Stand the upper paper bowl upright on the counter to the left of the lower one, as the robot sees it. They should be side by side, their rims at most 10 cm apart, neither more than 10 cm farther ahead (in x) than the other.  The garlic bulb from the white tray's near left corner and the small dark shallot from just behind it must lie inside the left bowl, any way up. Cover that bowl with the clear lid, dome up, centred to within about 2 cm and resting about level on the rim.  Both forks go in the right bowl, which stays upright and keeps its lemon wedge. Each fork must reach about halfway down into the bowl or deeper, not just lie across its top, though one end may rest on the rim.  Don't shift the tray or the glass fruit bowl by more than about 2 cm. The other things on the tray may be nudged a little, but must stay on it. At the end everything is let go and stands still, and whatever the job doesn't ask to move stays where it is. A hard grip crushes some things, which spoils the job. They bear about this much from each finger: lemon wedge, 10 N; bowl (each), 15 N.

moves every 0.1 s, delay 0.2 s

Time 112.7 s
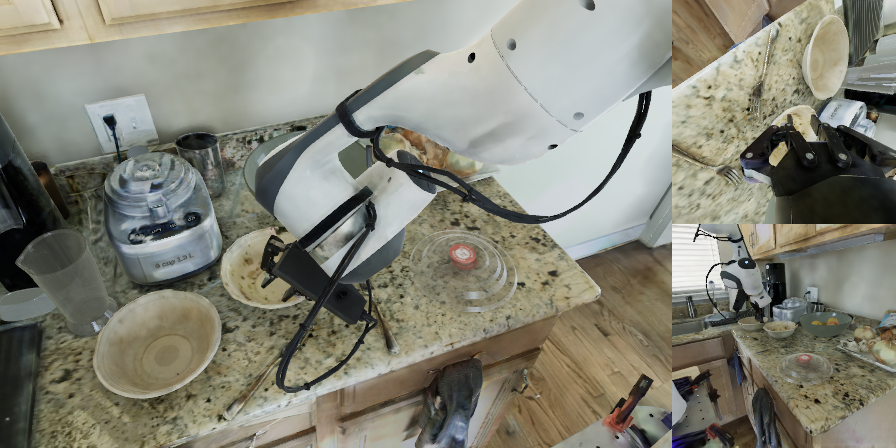C544 R476659374444582513422442523038e574531326

R529492532498506496500
R522492526498505497500
R522492526498506497505
R522492527499506497505
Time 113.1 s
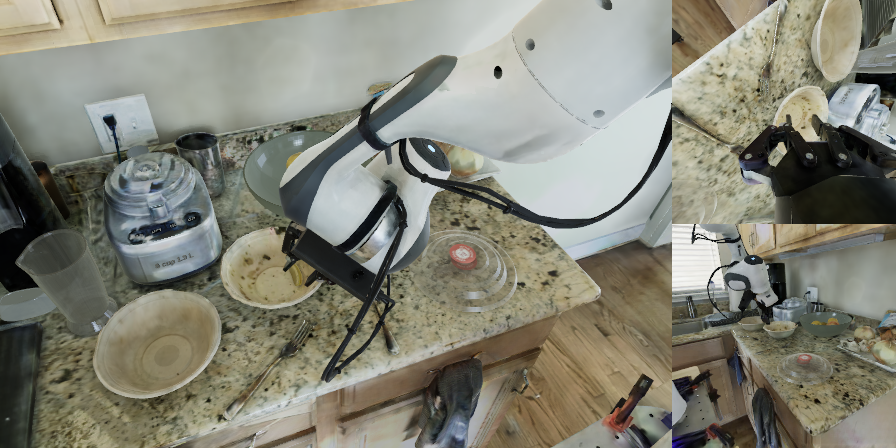C544 R485659383449585515420447528042e577529324

R525492530499506496500
R519493525499505497500
R519493526499505497505
R520493528498505497505
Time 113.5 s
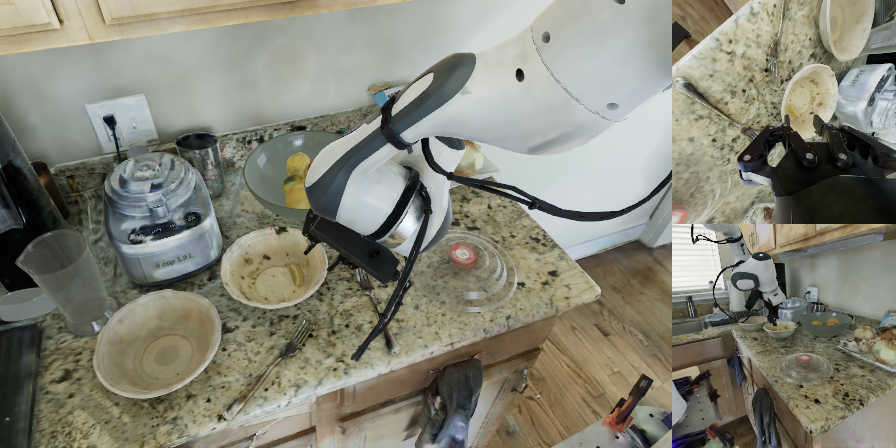C544 R494659392453587516419451533047e580528323

R523493532498506496500
R518493527499505497500
R518494529499505497505
R518494531499505497505
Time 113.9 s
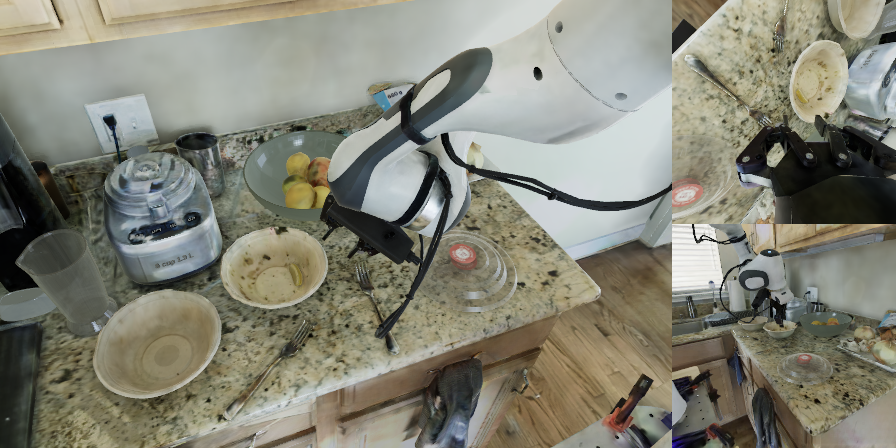C544 R503659400458589516419455537052e581527323

R522494535499506496500
R515493531499505497500
R515493534499505497505
R515494536499505497505
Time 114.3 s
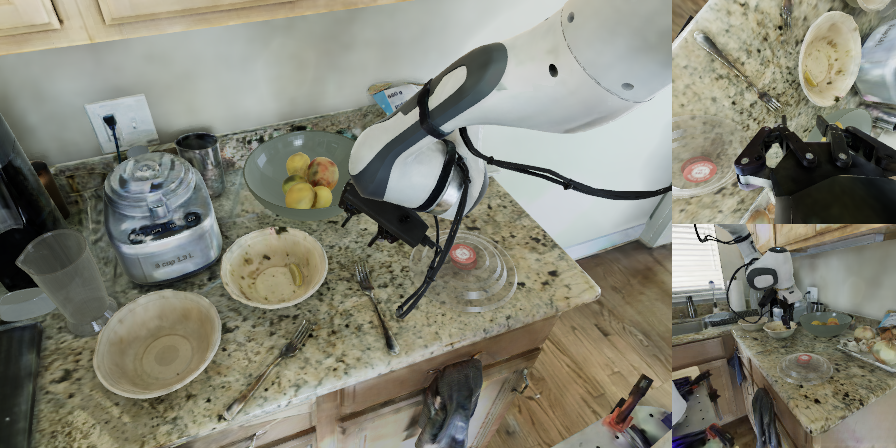C544 R512659408463591517419459542057e583527324

R519495540499506496500
R513496535500505497500
R514499538500504497500
R514501540500504497500
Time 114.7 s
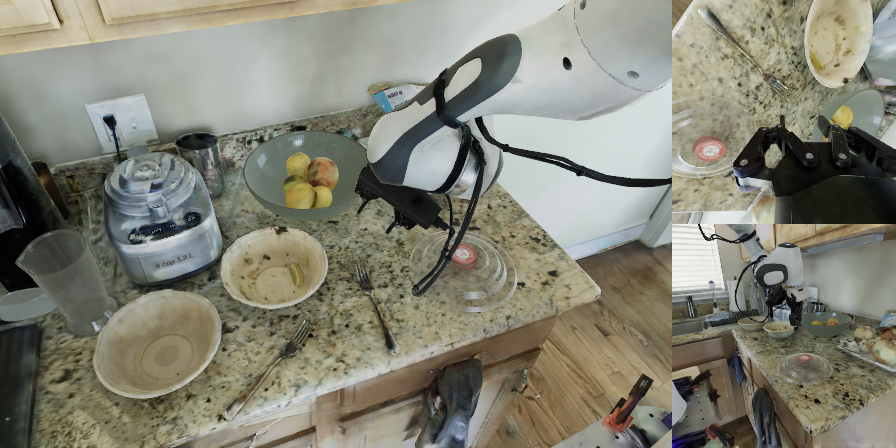C544 R520658416467593517419463546062e585527326

R518503545499505496500
R513503540500504497500
R514504543500504497500
R516505545500503497500
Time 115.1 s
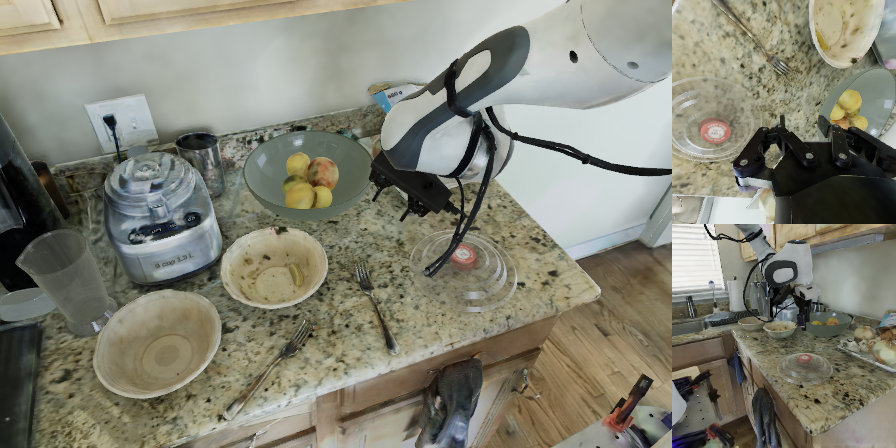C544 R528657423471594518420466550062e585528328

R520505549500503497500
R515504543500503497500
R516505544500503497500
R517506546500503497500
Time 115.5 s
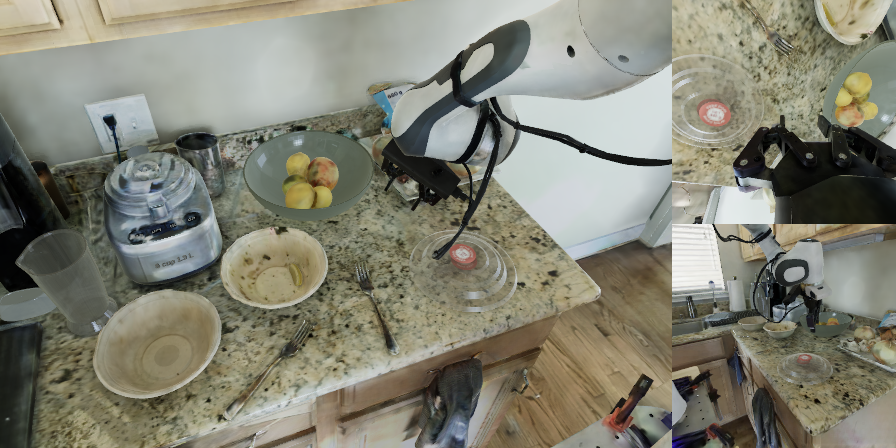C544 R535658432473595518421468552062e585530332

R521506550500503497500
R516505544500502497500
R516506544500502497500
R514506542500502497500
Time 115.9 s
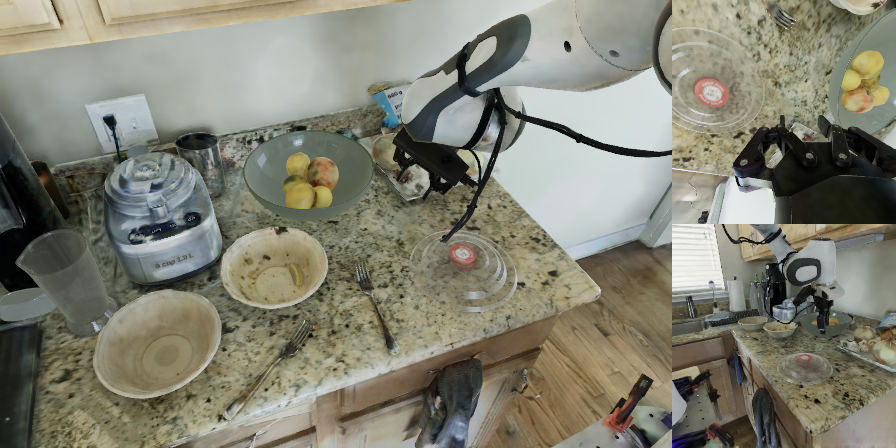C544 R541659441476595518422470555062e585533337

R513506541500502497500
R513506538501502497500
R511505535501502497500
R508505531501501497500
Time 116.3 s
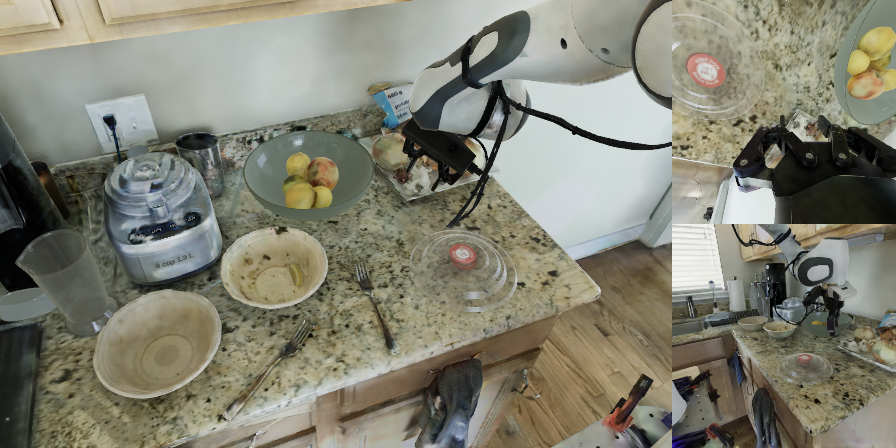C544 R547660449478596517422472556062e586536341

R505504528
R504504526
R503504525500501498500
R504504524
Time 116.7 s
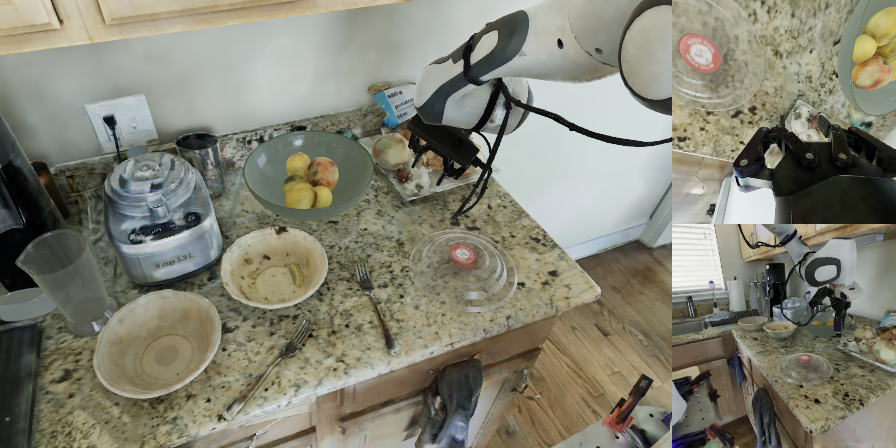C544 R550660454479596517423473557062e586538344

R504503524
R503503522
R502503520
R500503517
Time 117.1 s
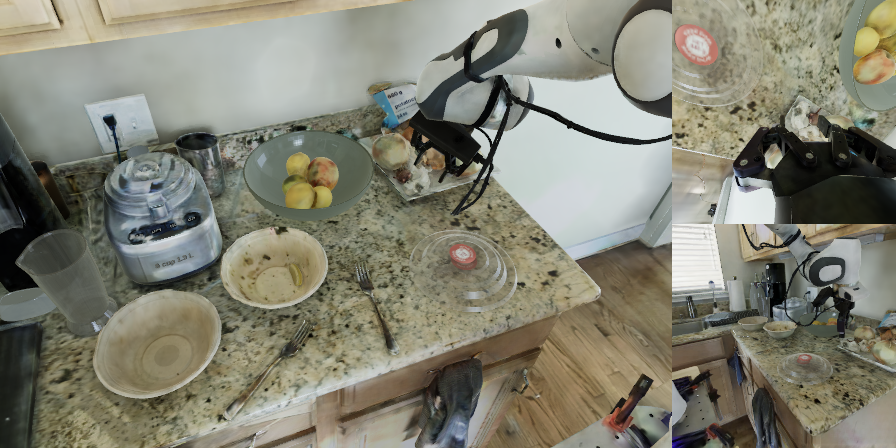C544 R552661456480596517423474558062e586539345

R499503516
R498503515
R498503515
R498503514
